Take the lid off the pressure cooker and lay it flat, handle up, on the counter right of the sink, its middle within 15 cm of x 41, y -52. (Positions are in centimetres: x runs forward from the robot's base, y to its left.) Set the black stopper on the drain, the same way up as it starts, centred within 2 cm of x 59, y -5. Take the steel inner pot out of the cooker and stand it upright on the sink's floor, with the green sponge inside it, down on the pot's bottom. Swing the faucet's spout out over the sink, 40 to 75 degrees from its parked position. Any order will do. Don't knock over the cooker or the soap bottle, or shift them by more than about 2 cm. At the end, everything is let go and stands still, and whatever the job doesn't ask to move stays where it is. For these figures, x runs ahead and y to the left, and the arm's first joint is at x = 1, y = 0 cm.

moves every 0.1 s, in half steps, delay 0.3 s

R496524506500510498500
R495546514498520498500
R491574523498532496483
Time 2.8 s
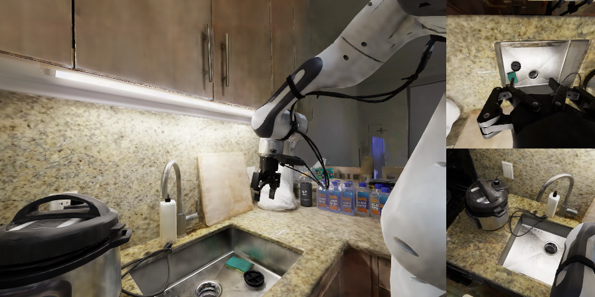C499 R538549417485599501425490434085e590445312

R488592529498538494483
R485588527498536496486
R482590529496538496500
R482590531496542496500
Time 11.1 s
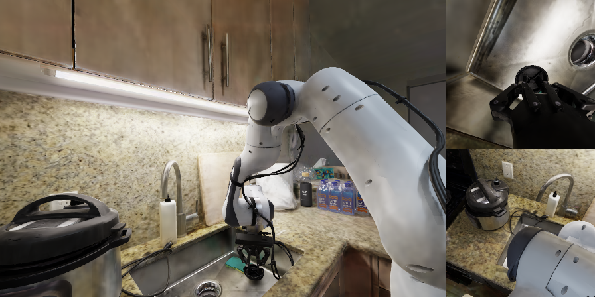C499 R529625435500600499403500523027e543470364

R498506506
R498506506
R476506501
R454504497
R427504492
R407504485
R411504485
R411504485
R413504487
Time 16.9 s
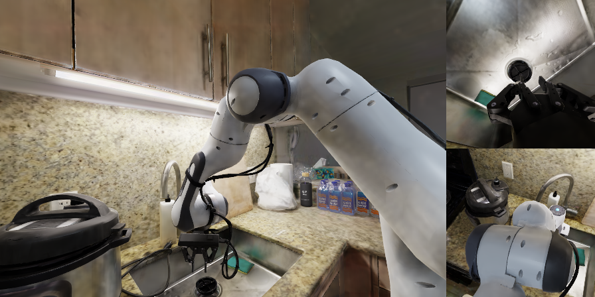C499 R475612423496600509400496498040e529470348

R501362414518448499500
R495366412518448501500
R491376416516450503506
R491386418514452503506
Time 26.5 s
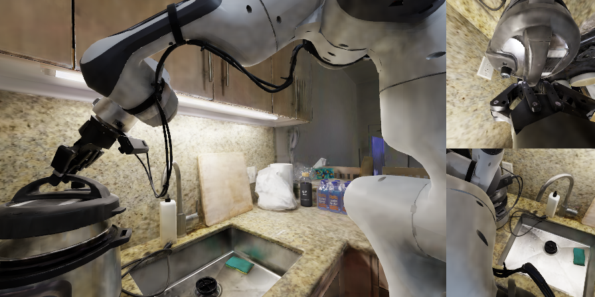C499 R405515354436577494513503401027e555447320

R496496502
R496494500
R496494500
R519494509502504502490
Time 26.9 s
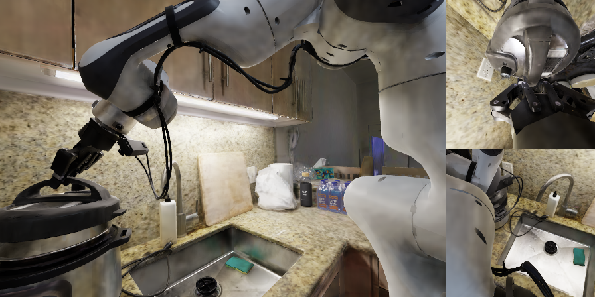C499 R405517354437577494513503401027e555447320

R541494516502506502490
R571496524500508500490
R598498525498510500490
R612496524496508500490
R619494521496508502490
R621494517496508502490
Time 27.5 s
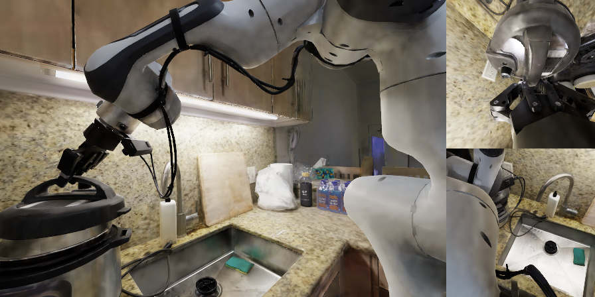C499 R408516358437577498509505401027e558447321

R621494515498508502490
R596494503498506504490
R594494503498506504490
R594494505498508504490
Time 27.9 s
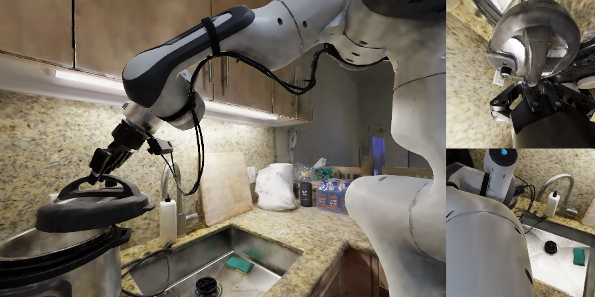C499 R421517364437578501503504400027e570445324

R603496510500508502490
R587496507500506502490
R591496511500506502490
R593496513500508502490
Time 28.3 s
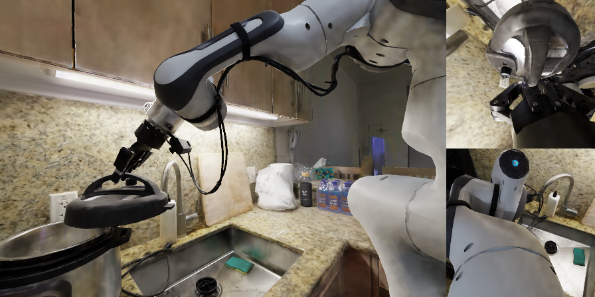C499 R433516367437578503499503400027e581445326

R601498518500510502490
R585498511500508502490
R587500513500508502490
R589502515500508502490
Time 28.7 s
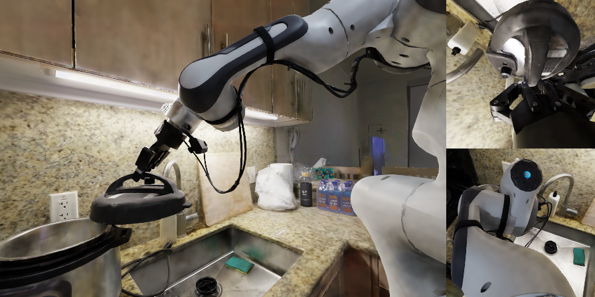C499 R444517372437577506495503400027e591446325

R595504523500508500490
R581502516500506500490
R581504520500510500490
R583508523500512500490
